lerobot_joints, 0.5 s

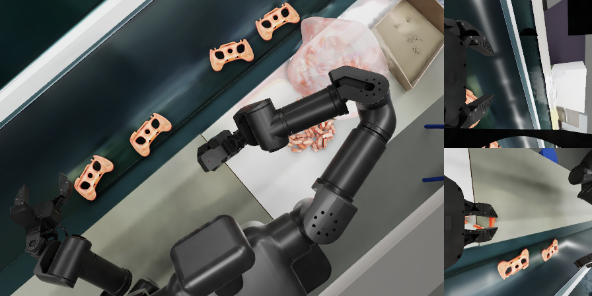R joints -94 -69 120 -144 -52 38 17, 256 -83 51, -1 51 -86, 100 4 2, 30. L joints 1 10 23 -132 -28 66 -61, 480 359 111, 78 -17 -60, -23 -97 -3, 108. Camera 211 -120 1350, 4 -2 -100, -54 -84 0
{"right_j1.pos": -94.1, "right_j2.pos": -69.4, "right_j3.pos": 120.1, "right_j4.pos": -143.7, "right_j5.pos": -52.1, "right_j6.pos": 38.2, "right_j7.pos": 16.6, "right_grip.pos": 28, "left_j1.pos": 0.9, "left_j2.pos": 10.4, "left_j3.pos": 22.6, "left_j4.pos": -132.2, "left_j5.pos": -27.8, "left_j6.pos": 66.5, "left_j7.pos": -60.6, "left_grip.pos": 100}

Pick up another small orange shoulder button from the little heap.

{"right_j1.pos": -78.0, "right_j2.pos": -74.2, "right_j3.pos": 122.0, "right_j4.pos": -127.0, "right_j5.pos": -38.6, "right_j6.pos": -0.9, "right_j7.pos": 25.5, "right_grip.pos": 22, "left_j1.pos": 0.9, "left_j2.pos": 10.4, "left_j3.pos": 22.6, "left_j4.pos": -132.2, "left_j5.pos": -27.8, "left_j6.pos": 66.5, "left_j7.pos": -60.6, "left_grip.pos": 100}
